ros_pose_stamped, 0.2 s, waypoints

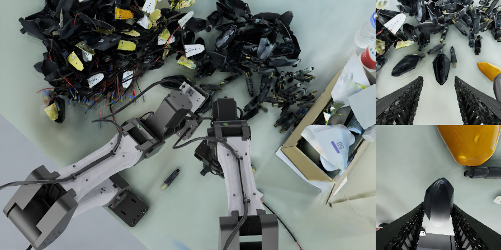R 228 54 34, -17 5 -98, 4 -100 -6, 49. L 295 185 69, 66 0 -75, 0 -100 0, 60. Camera 77 6 1052, 18 15 -97, 65 -76 0
right_pose: {position: {x: 0.2279, y: 0.0536, z: 0.0339}, orientation: {x: -0.996, y: -0.023, z: 0.083, w: 0.027}}
right_gripper: {position: 0.0488}
left_pose: {position: {x: 0.2955, y: 0.1845, z: 0.0692}, orientation: {x: -0.935, y: 0.000, z: -0.354, w: 0.002}}
left_gripper: {position: 0.0596}

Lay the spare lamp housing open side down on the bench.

right_pose: {position: {x: 0.2195, y: 0.0442, z: 0.0199}, orientation: {x: -0.994, y: -0.011, z: 0.107, w: 0.004}}
right_gripper: {position: 0.0386}
left_pose: {position: {x: 0.2946, y: 0.1835, z: 0.0674}, orientation: {x: -0.937, y: -0.001, z: -0.350, w: 0.002}}
